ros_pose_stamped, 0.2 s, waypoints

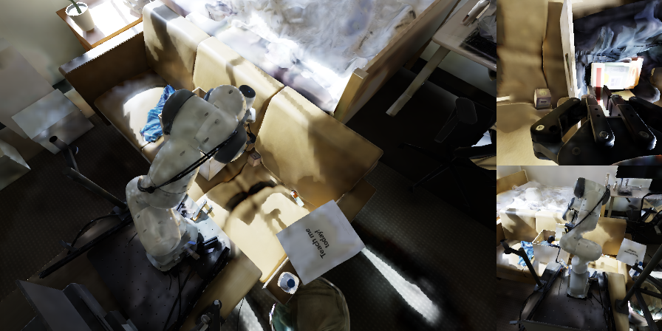R 505 225 12, -14 30 -95, 3 96 29, 17. Camera 47 -350 1056, 33 31 -89, 68 -73 0
pose: {position: {x: 0.5046, y: 0.2253, z: 0.0119}, orientation: {x: -0.007, y: -0.986, z: -0.149, w: 0.071}}
gripper: {position: 0.0166}

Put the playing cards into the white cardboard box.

pose: {position: {x: 0.5123, y: 0.3686, z: 0.0406}, orientation: {x: 0.013, y: -0.998, z: -0.043, w: 0.051}}
gripper: {position: 0.0002}
